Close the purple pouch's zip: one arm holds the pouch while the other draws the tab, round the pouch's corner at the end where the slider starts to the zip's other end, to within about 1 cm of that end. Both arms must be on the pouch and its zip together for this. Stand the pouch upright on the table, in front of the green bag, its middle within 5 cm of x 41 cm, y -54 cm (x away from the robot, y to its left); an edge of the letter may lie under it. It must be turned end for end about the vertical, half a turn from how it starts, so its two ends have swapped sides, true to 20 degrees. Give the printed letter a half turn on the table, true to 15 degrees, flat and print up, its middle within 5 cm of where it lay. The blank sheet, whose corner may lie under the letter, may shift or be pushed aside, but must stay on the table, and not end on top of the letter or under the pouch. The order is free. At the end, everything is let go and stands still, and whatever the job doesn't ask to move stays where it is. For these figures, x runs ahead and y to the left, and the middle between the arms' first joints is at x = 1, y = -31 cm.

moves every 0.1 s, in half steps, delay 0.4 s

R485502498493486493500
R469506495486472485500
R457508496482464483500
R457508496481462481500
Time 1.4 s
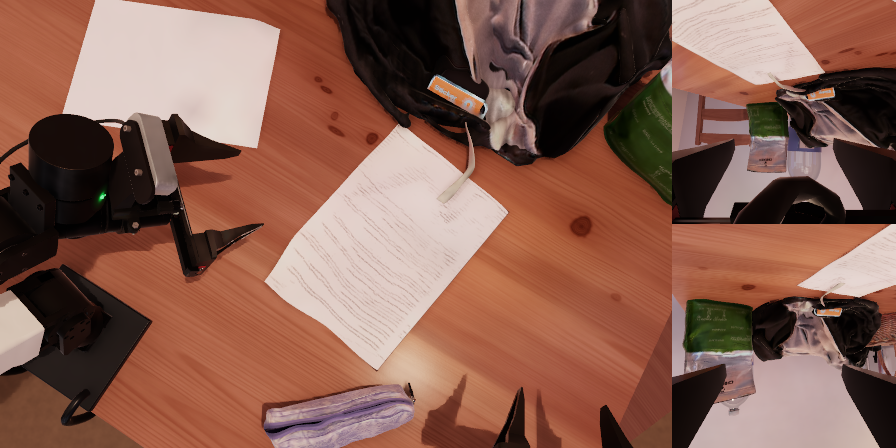C576 R557652239517546587402495521088 L475648295582552525468505595088

R457508496481464481500
R459508495483464480500
R461508494482464478500
R461508494482464478500
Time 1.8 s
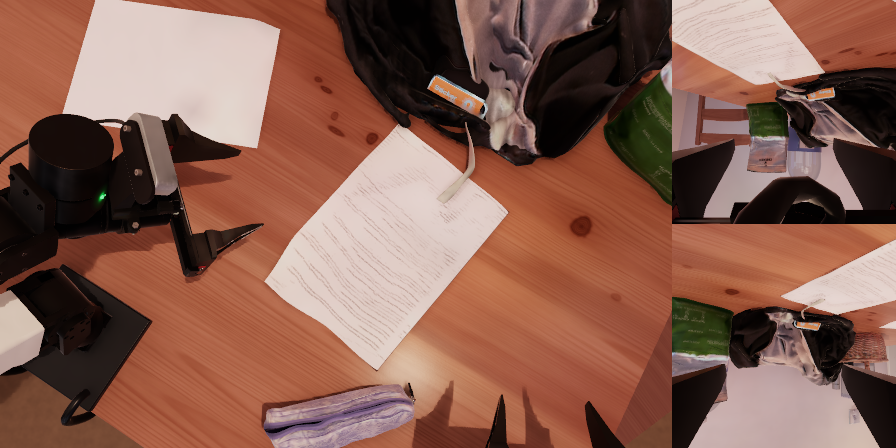C576 R552653238507552585400505505088 L475648295582552525468505595088

R461508494480464479500
R464508494481464481500
R464508494483464480500
R463508492483464480500
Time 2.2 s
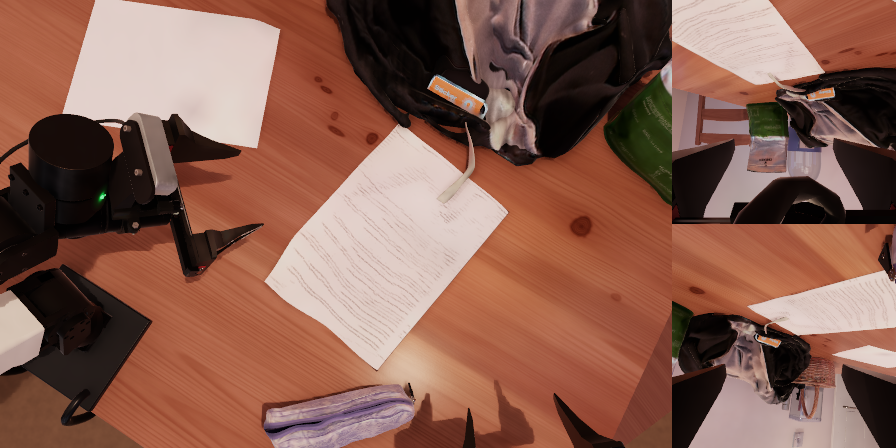C576 R544654237494561579404517479088 L475648295582552525468505595088

R463506492482466478500
R464508494480466479500
R465508493481466481500
R464508491483464480500
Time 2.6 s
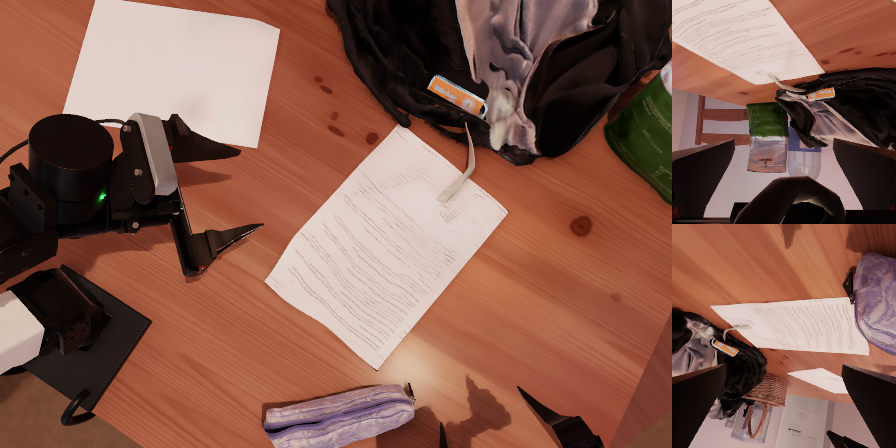C576 R536656236484571568414524455088 L475648295582552525468505595088

R463508492483464480500
R464508494482464478500
R465508493480466479500
R466508490481466481500
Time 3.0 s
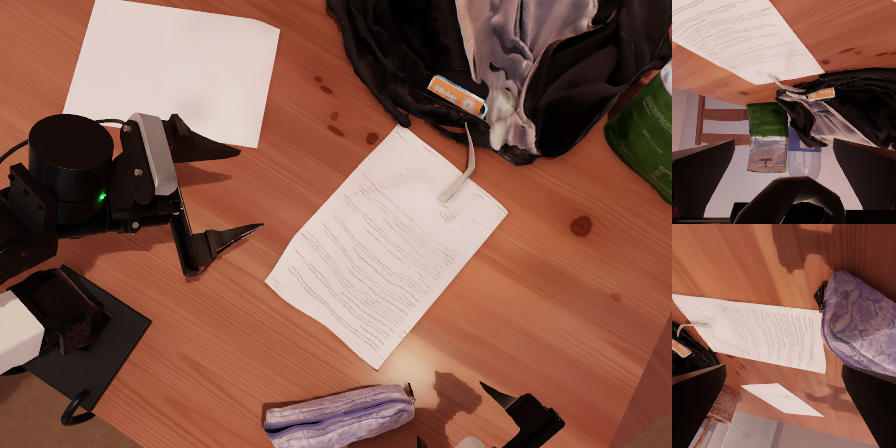C576 R529657235480581555431528433088 L475648295582552525468505595088

R466508490481464481500
R464508491481464481500
R464510491480464479500
R466510490480464479500
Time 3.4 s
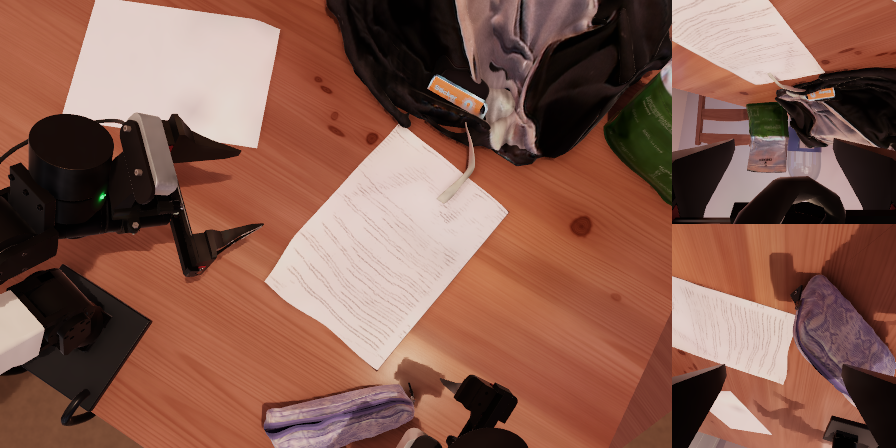C576 R522658234479589540452527416088 L475648295582552525468505595088

R466508490480464479500
R466508490480464479500
R470508490483468480500
R477506489485472483500
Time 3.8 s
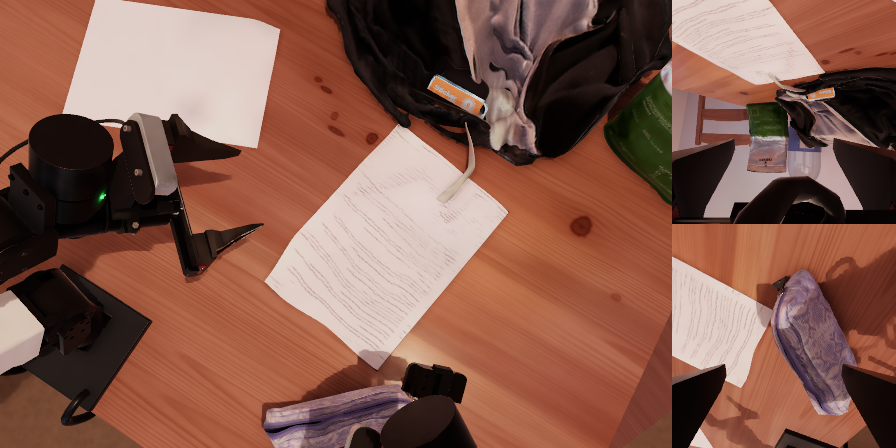C576 R514660233483595525477520405088 L475648295582552525468505595088

R482506490487476487500
R491504494490486492500
R494504494490490492500
R491502494490488492500
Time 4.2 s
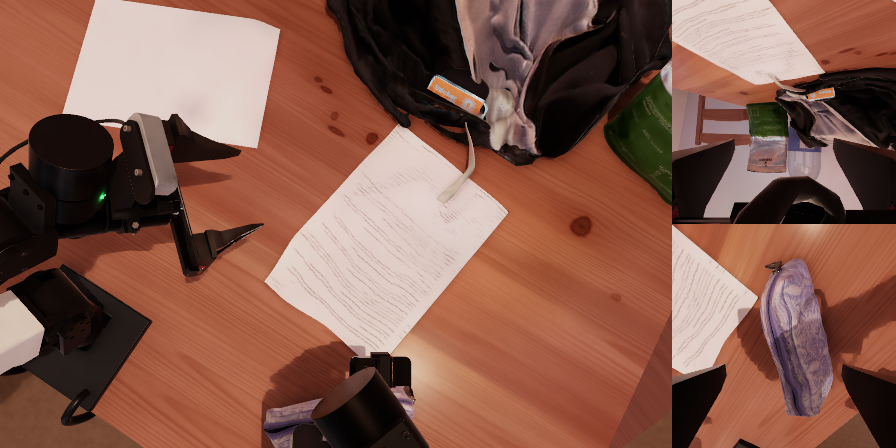C576 R507661232491599512500512401088 L475648295582552525468505595088

R489504493490486492500
R489504493490486492500
R489504493489486490500
R493504493493490493500
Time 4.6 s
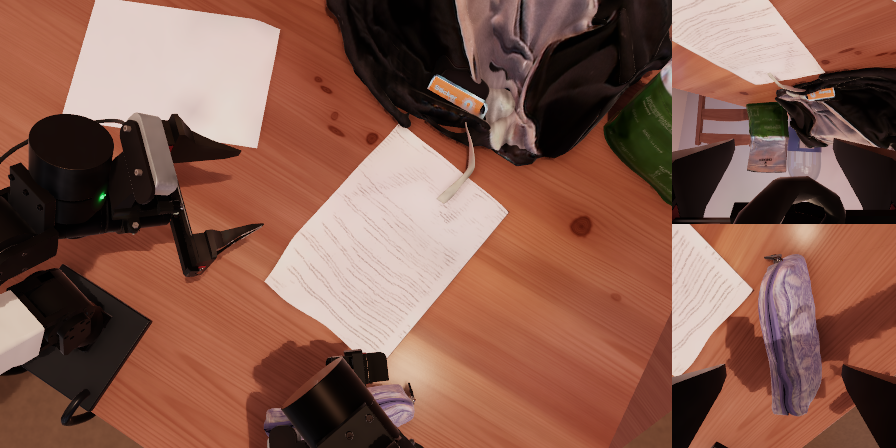C576 R504661232495600506511506401088 L475648295582552525468505595088

R500502493495496496500
R504500495
R504500495
R502502496
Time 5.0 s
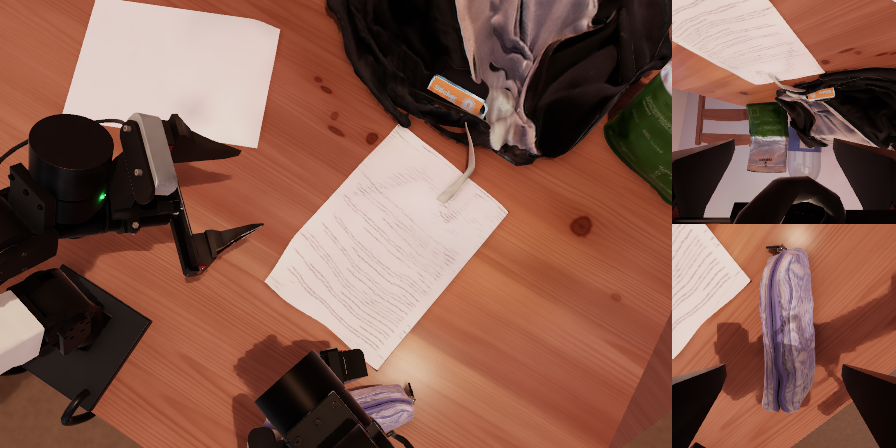C576 R502662231499600502519502402088 L475648295582552525468505595088

R503502498
hold
hold
hold
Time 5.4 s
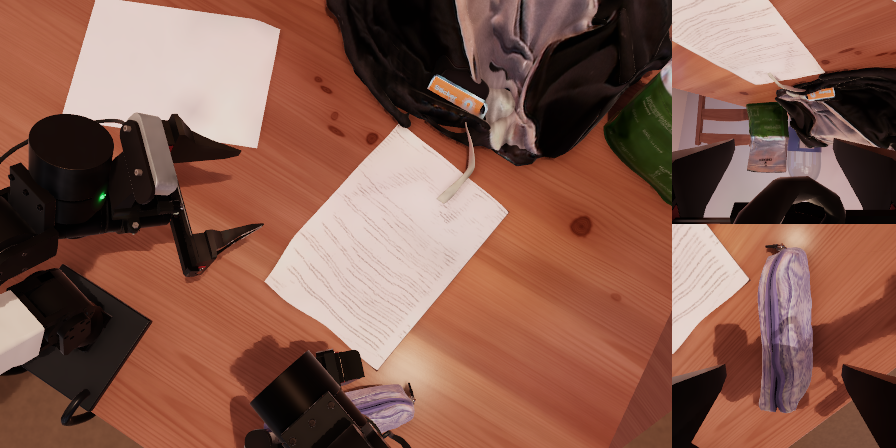C576 R502662231500600501521501402088 L475648295582552525468505595088

hold
R497530499
R496560500
R495548503
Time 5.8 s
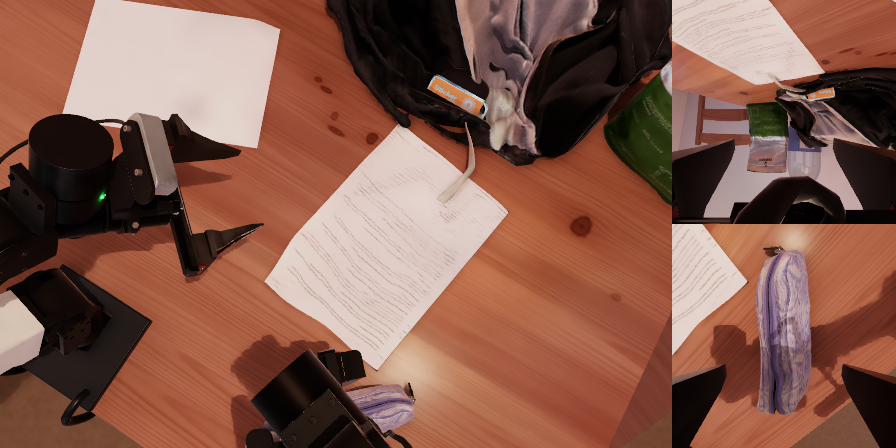C576 R502662231501600500520500402088 L475648295582552525468505595088

R493542504
R495552503
R497564502
R495560503
R495540503
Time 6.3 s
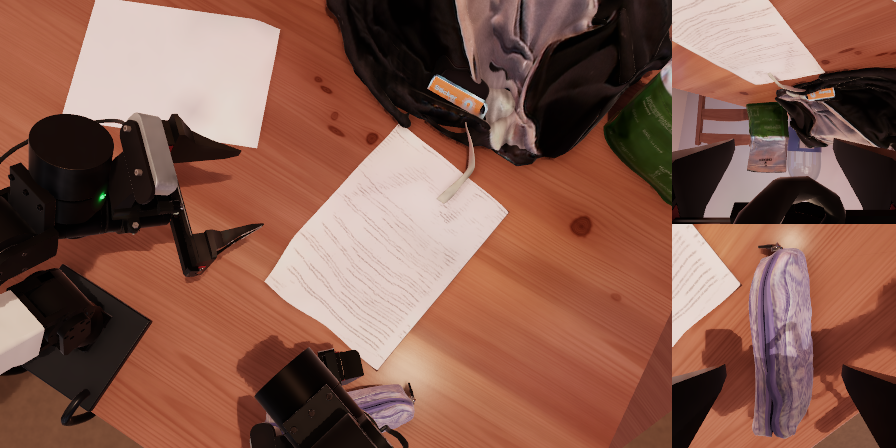C576 R502670231502600499520499402088 L475648295582552525468505595088

R495516503501500502460
R497504502501500502460
R498502501500500500460
R498502501500500500460
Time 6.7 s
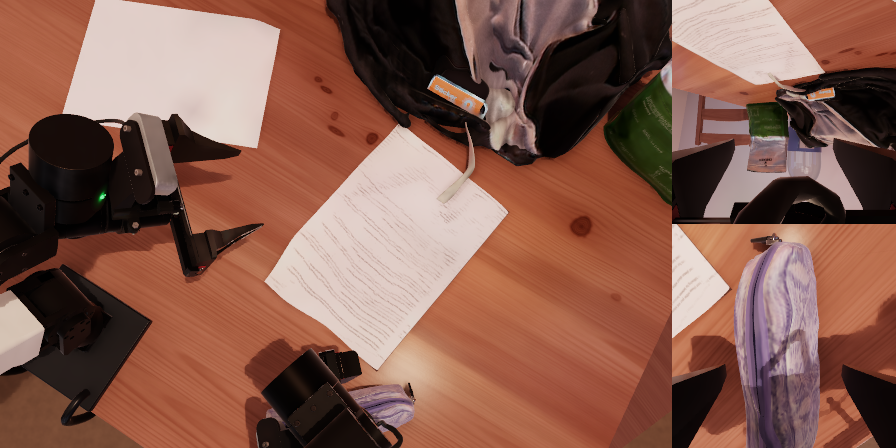C576 R502681231502600499520499402088 L475648295582552525468505595088

R498502501500500500460
R498500501501500502460
R498500501501500502460
R499484503
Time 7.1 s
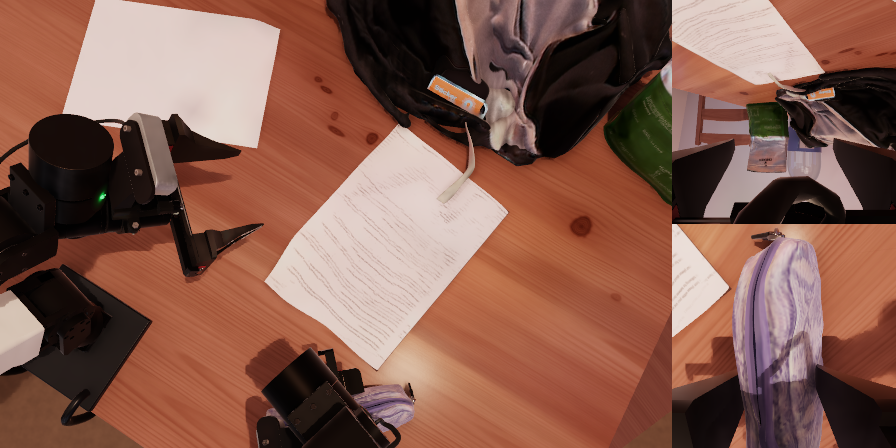C576 R502682231501600499520499402045 L475648295582552525468505595088

R503468505
R516460518
R528462527
R520478518
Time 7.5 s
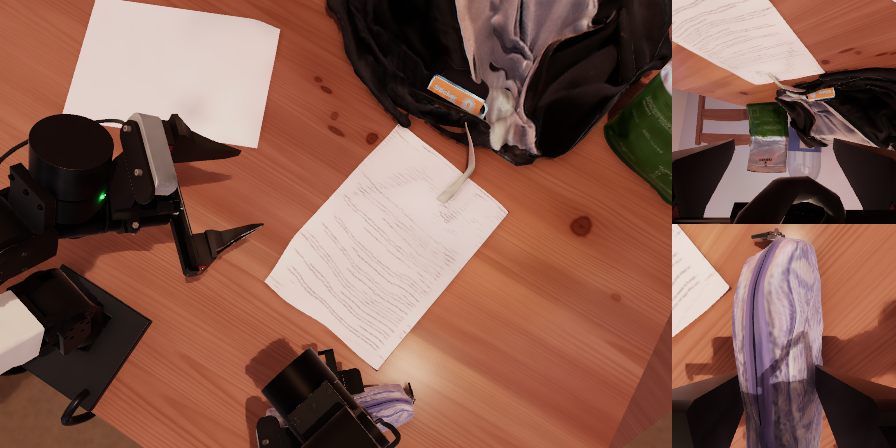C576 R502682231501600500520499402045 L475648295582552525468505595088

R509492504
R503498498
hold
hold
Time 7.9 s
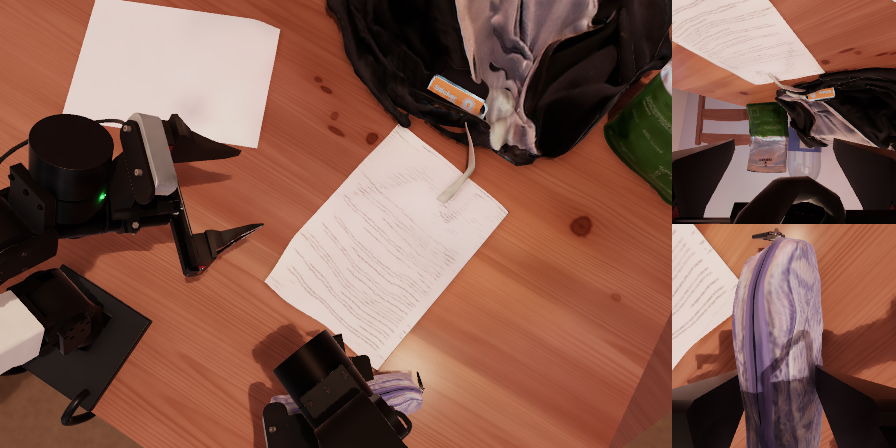C576 R504675235500600500520500402045 L475648295582552525468505595088

hold
hold
hold
hold
R517500525500512500490
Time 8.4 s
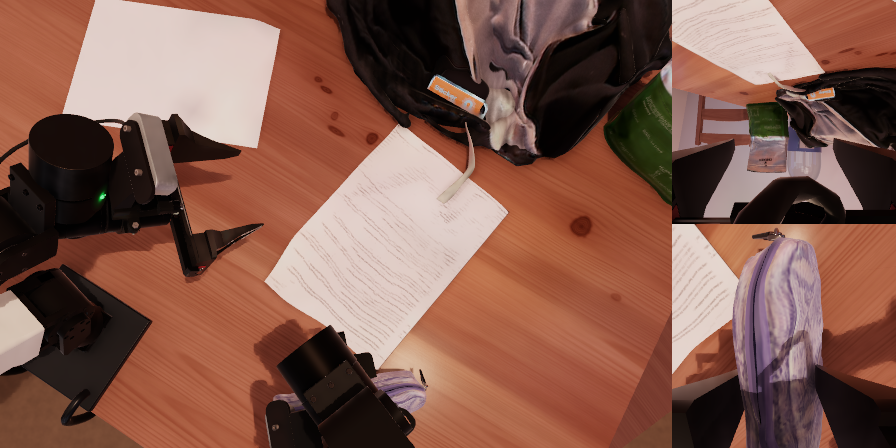C576 R505675235500600500520500402045 L475648295582552525468505595088

R535500549500522500490
R545500562502526499490
R527500537500516500490
R527500537499516498490
R534500547499522498490
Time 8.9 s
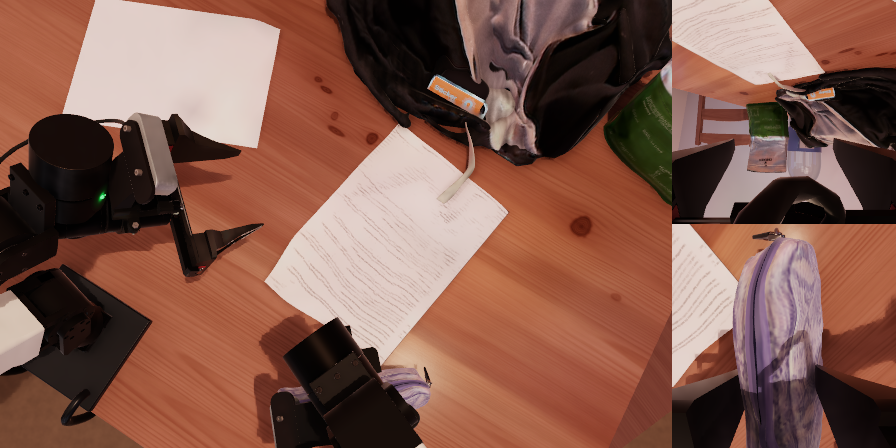C576 R507675238501600499516499401045 L475648295582552525468505595088

R544500560500526500490
R527500537500516500490
R527502537500518500490
R534502547500522500490
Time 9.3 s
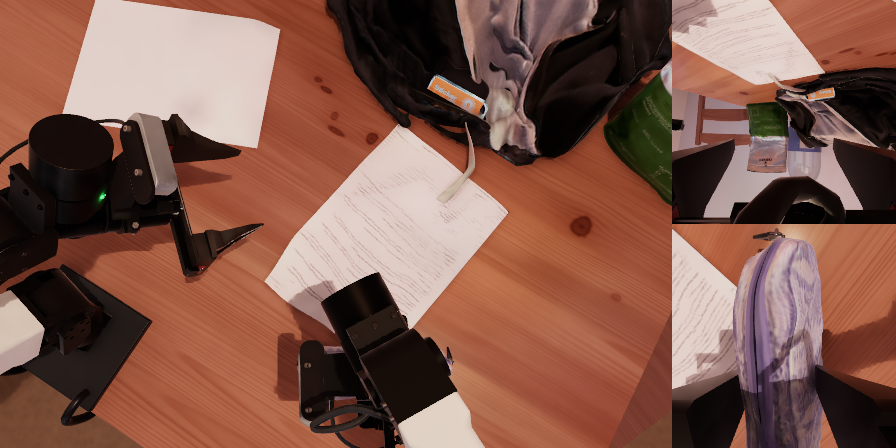C576 R513674248501600499502499400045 L475648295582552525468505595088

R544502560500530500490
R526500535499518498490
R526502535499518498490
R533502546497524499490
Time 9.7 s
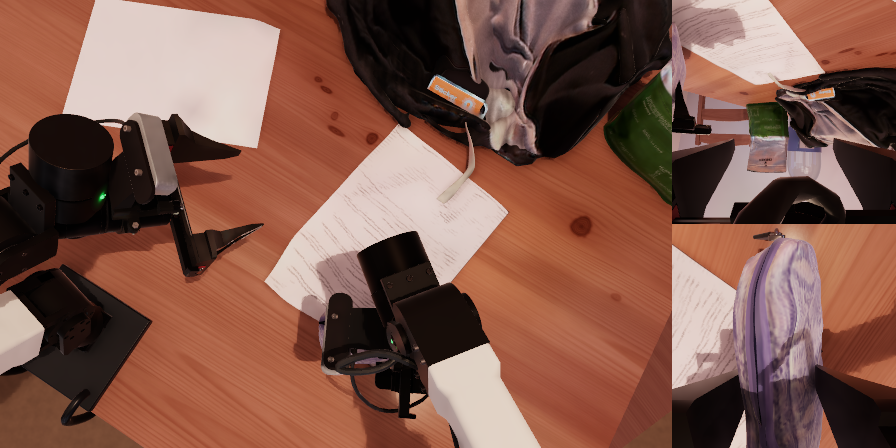C576 R520674257501600499489499401045 L475648295582552525468505595088

R547502561500530500490
R528502534500520500490
R508502509498550501490
R497502499498586501490
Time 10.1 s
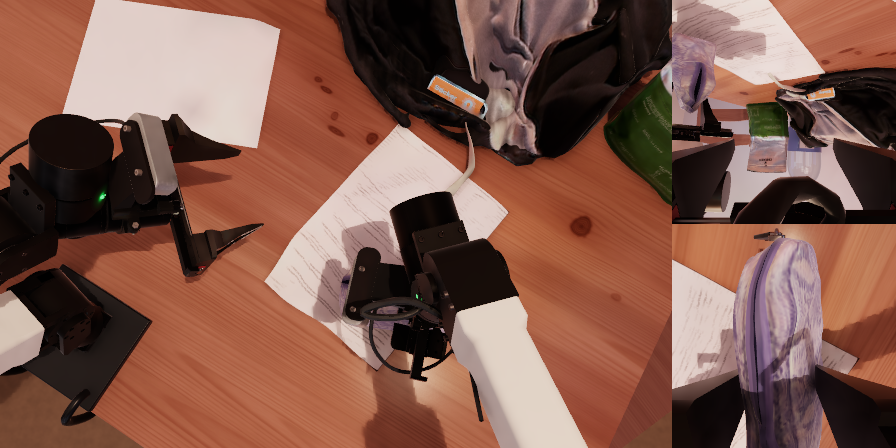C576 R526674266501600499476500403045 L475648295582552525468505595088

R497502499500612500490
R497502499500618500490
R497502499500620500490
R498502501500620500490
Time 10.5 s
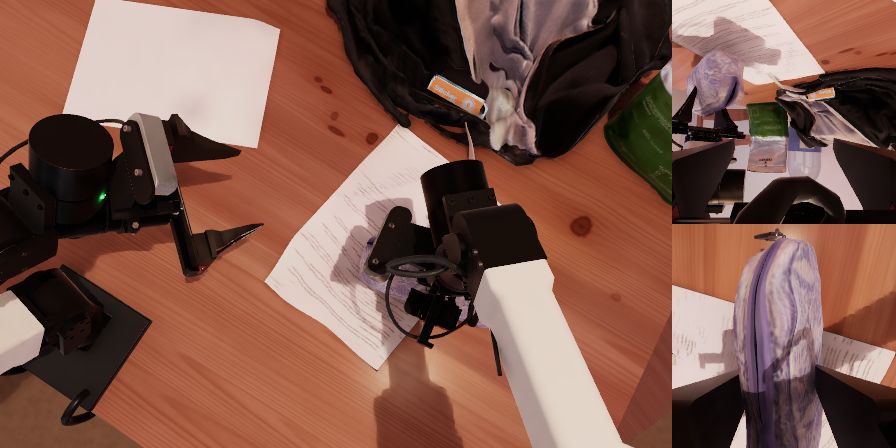C576 R531674272501600499452500412045 L475648295582552525468505595088

R500502500500620500490
R500502500500622500490
R500502500500622500490
R500502500500622500490
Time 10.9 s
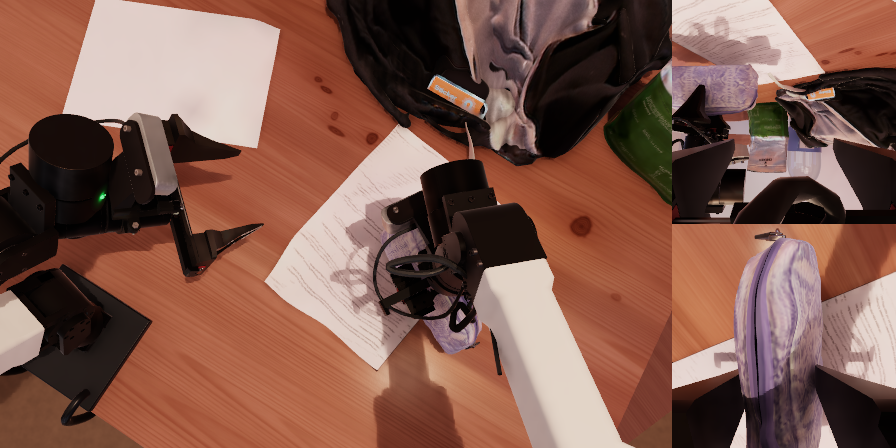C576 R530674272501600499406500465045 L475648295582552525468505595088

R503502501500620500490
R503502501499620498490
R503500501501622497490
R503500501501622497490
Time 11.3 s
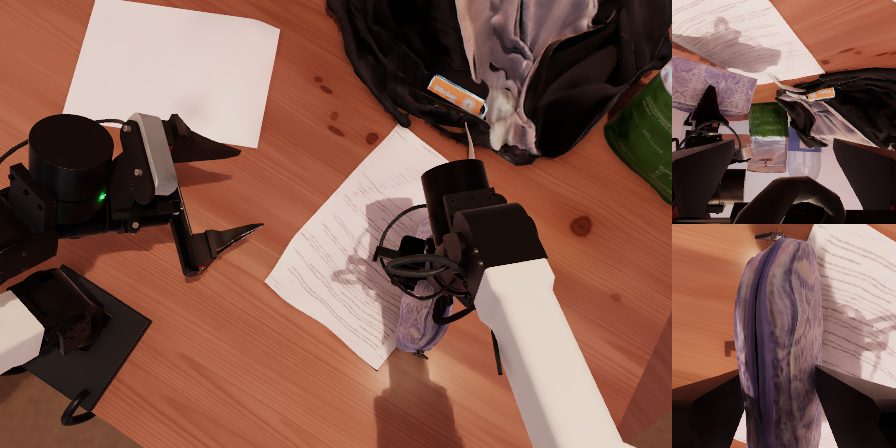C576 R530674272500600499407500537045 L475648295582552525468505595088

R503502501501606497490 L518524491502502499485
R503502501501590497490 L534546484502504496485
R503502501501580497490 L544554480504502495492
R502502499501554497490 L533528492505500492500
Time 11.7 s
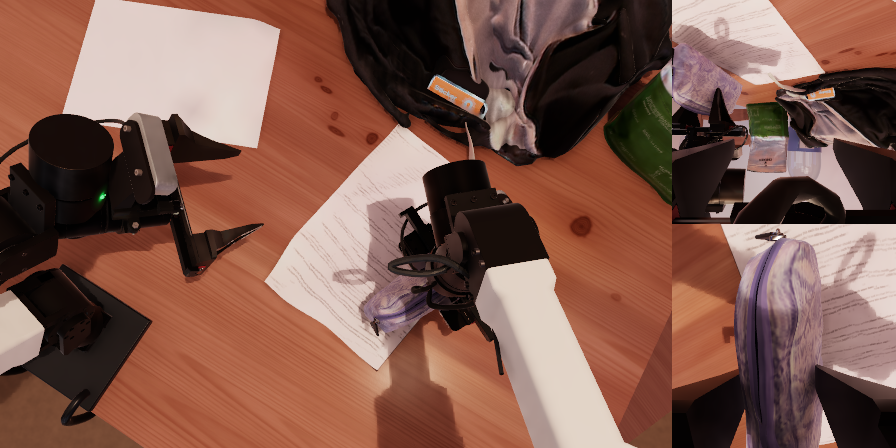C576 R530674273499600499457501590045 L475648295582552525468505595088

R503502498499554498490 L533526492505500492485
R503502498499564498490 L541538487505502492485
R503502498499574498490 L547552481503502493492
R504502500500554496490 L533526492505500492500
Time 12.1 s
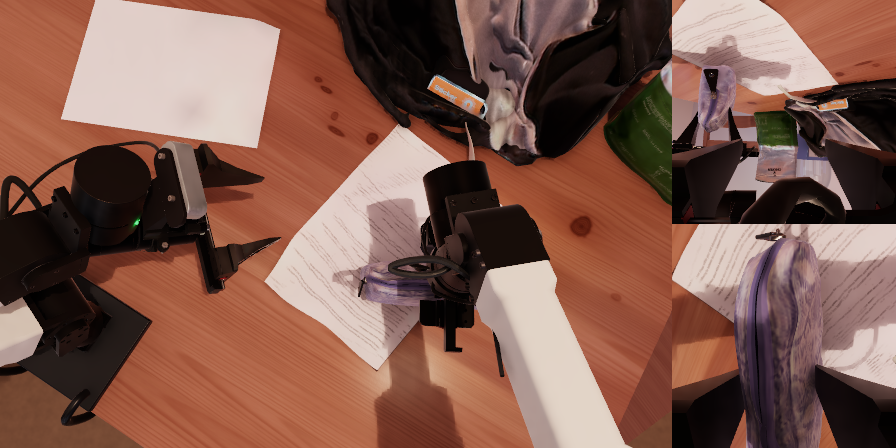C576 R530674273499600499510501600045 L480657292582552523471504596074

R503510498500526496490 L534522494506500491485
R503518498501510497490 L541536487506502491485
R504524500 L545546482505502492491
R506518501 L536524490504500491500
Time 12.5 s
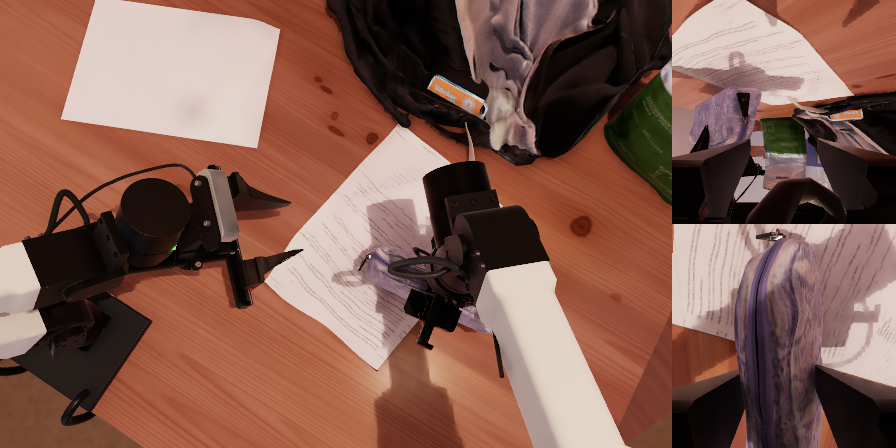C576 R530674273499600499545501589045 L487666288584550522473503596060

R504516500 L531514493503500489485
R503518498 L525518492504500491485
R503518498 L523520491503500493492
R504514500 L522512494503500493500
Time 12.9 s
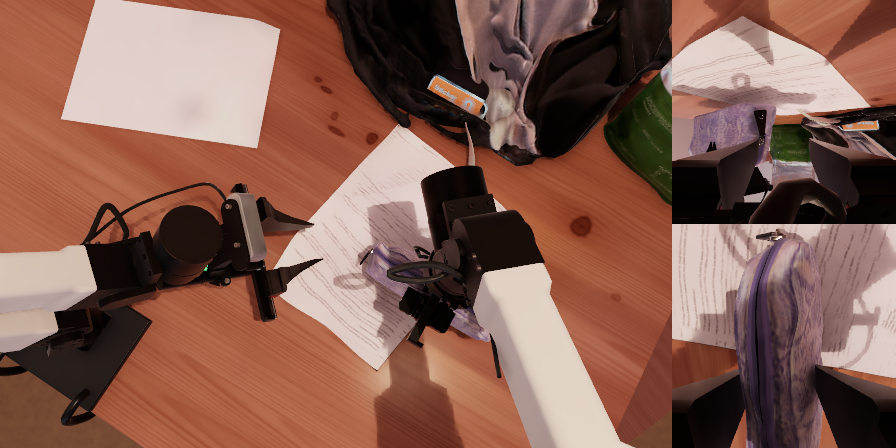C576 R530677273499600500551501586045 L493675285585549521475501597045

R504512500 L518510496
R505512497 L517506497
R505510497 L514504496
R503510498 L512506497502500496500
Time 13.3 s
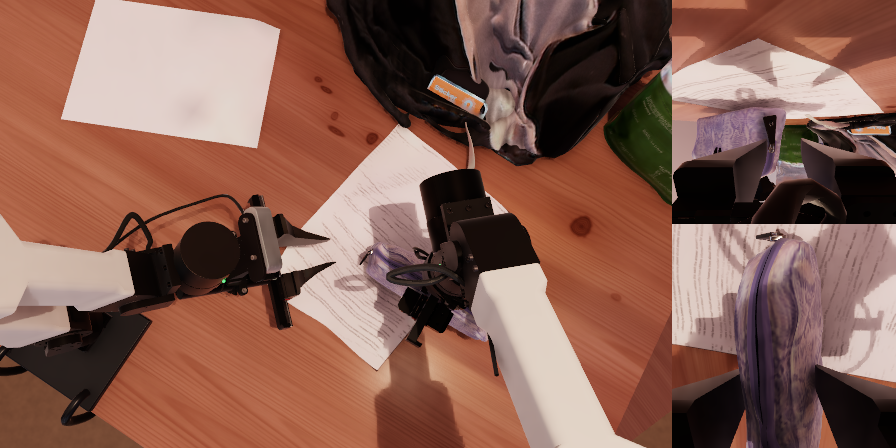C576 R530679273499600500551501586045 L498680283586546521476500597030

R503510498 L512508497
R505510497 L512506497
R505508497 L510502496
R503506498 L504500500
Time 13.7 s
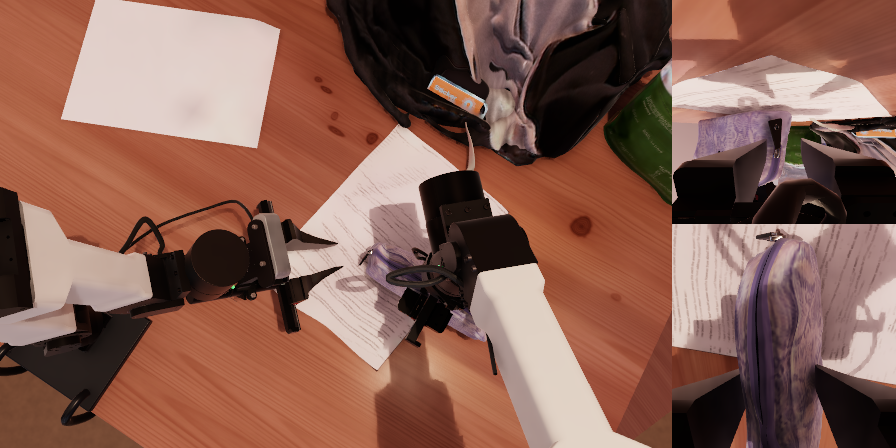C576 R530680273499600500551501586044 L500683282587545521476500597030

R505506497
R505506497
R505506497
R505504497
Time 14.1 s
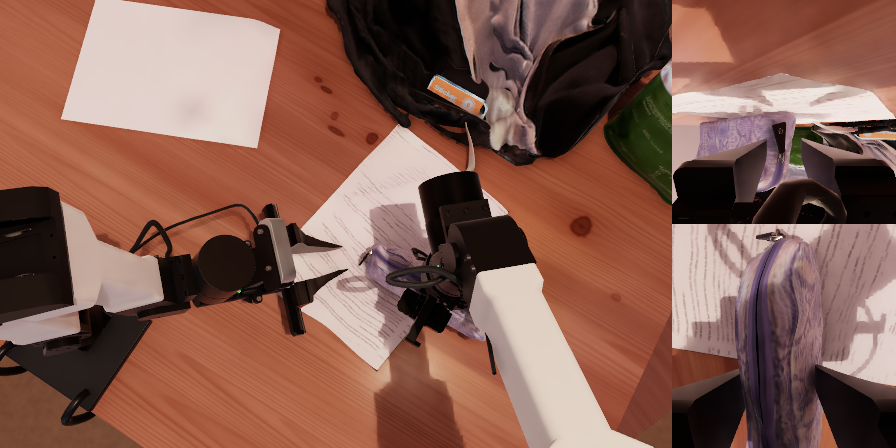C576 R530681273499600500551501586044 L501684282587544521477499597030

R503504498
R503504498
R503504498
R503504498
R503502498
